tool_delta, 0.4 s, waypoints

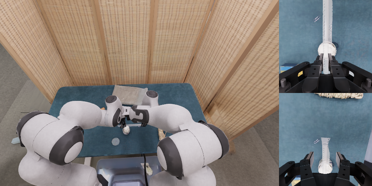R 42 953 514, -13 99 -1, 6 0 -100, 47. L -93 983 506, 18 98 1, 6 0 -100, 10. Camera 1098, 2 77 64, 100 -2 0

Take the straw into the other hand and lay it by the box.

R491502535500500500499 L500500500500500500490
